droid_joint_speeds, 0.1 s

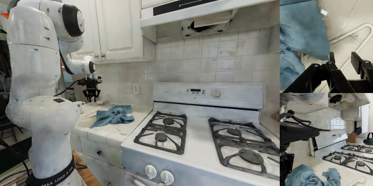R joints 19 6 31 -121 -2 128 6, 357 432 143, -2 4 -100, -72 70 4, 31. Camera -41 -458 396, 72 66 -22, 67 -74 -4

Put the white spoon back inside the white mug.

[-0.12, -0.02, -0.12, -0.07, -0.03, -0.11, -0.55, 0.63]
